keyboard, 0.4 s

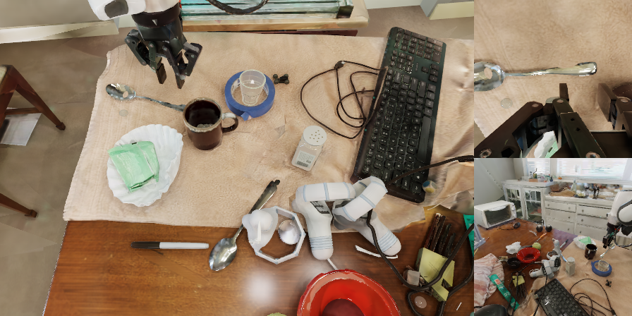R -129 461 410, -2 100 -6, 96 1 -29, 36. Camera 556, 0 89 46, 100 0 0

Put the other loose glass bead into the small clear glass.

> a52 f11 s8 i1 q7
